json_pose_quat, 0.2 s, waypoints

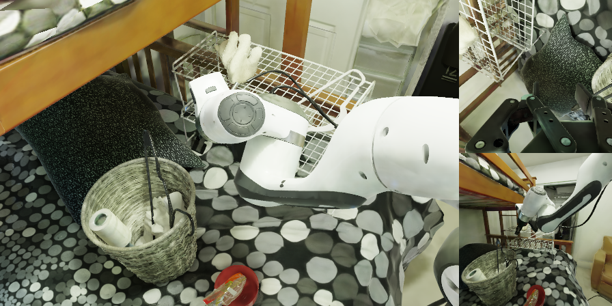R 699 311 412, 75 8 -66, -59 54 -60, 51. Camera 3 396 1000, 70 -15 -70, -21 -98 0
{"arm": {"position": [0.699, 0.311, 0.412], "rotation": [0.378, -0.449, 0.793, -0.165], "gripper": 0.051}}

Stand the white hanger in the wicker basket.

{"arm": {"position": [0.658, 0.282, 0.407], "rotation": [0.353, -0.551, 0.707, -0.269], "gripper": 0.059}}
